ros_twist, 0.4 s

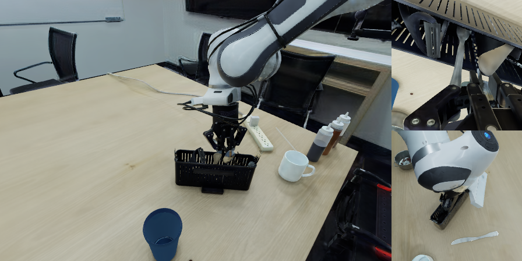R 559 186 140, -26 17 -95, -55 -84 0, 20. Camera 367 607 546, 48 -66 -58, -78 -62 5

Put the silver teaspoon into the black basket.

twist: {linear: {x: 0.031, y: -0.018, z: 0.159}, angular: {x: 0.00, y: 0.00, z: -0.02}}
gripper: {position: 0.021}
